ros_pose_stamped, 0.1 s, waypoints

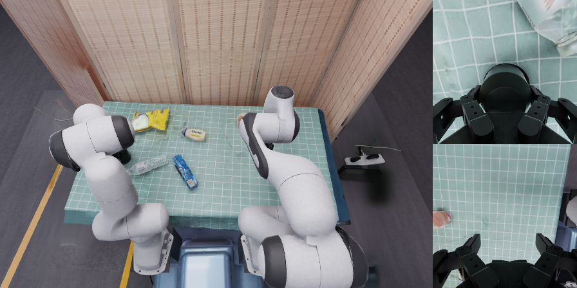R 335 -249 312, 3 0 -100, -100 -1 -3, 85. L 425 476 43, 3 1 -100, -98 19 -2, 70. Camera -196 -50 1195, 51 1 -86, 1 -100 0
right_pose: {position: {x: 0.3347, y: -0.2495, z: 0.3124}, orientation: {x: -0.710, y: 0.704, z: -0.010, w: 0.009}}
right_gripper: {position: 0.0850}
left_pose: {position: {x: 0.4252, y: 0.4756, z: 0.0435}, orientation: {x: -0.635, y: 0.773, z: -0.004, w: 0.014}}
left_gripper: {position: 0.0700}

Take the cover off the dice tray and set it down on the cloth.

left_pose: {position: {x: 0.4312, y: 0.4785, z: 0.0800}, orientation: {x: -0.640, y: 0.768, z: -0.002, w: 0.001}}
left_gripper: {position: 0.0300}
